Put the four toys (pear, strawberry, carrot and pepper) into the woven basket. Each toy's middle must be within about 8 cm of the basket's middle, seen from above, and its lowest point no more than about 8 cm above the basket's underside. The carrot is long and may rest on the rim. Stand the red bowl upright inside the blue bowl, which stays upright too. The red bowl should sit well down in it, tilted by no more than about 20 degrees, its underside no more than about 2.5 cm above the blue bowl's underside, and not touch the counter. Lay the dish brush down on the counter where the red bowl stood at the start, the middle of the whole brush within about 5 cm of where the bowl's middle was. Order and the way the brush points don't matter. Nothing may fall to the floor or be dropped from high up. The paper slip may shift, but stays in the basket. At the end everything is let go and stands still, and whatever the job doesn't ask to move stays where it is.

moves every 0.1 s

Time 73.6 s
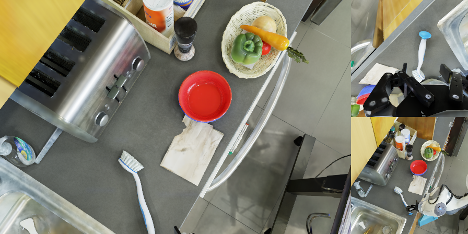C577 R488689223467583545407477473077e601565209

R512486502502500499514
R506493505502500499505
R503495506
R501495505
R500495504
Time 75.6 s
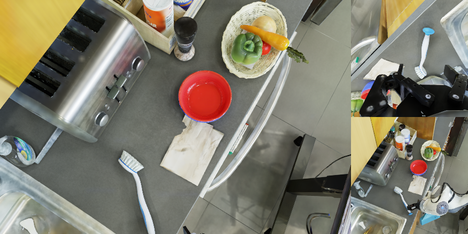C577 R491686224468583546406479472086e603562212

hold
hold
hold
hold
hold
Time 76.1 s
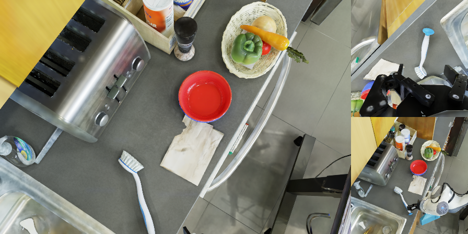C577 R491686223468583546406479472086e603562212

done
